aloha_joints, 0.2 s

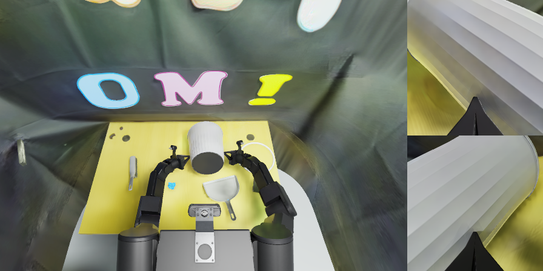R joints -34 21 34 -51 -63 33 27, 570 -124 171, 55 75 -37, 55 -66 -52, 0. L joints 25 -9 -6 57 44 -37 -38, 552 91 166, 57 -74 -35, -54 -66 52, 0. Camera -102 -6 1347, 56 1 -83, -1 -100 -2
[0.428, -0.153, -0.113, 0.997, 0.761, -0.638, -0.657, 0.00, -0.587, 0.365, 0.587, -0.888, -1.091, 0.582, 0.468, 0.00]

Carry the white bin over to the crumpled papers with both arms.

[0.304, -0.121, -0.050, 1.227, 0.877, -0.547, -0.777, 0.00, -0.514, 0.343, 0.576, -1.056, -1.213, 0.531, 0.579, 0.00]
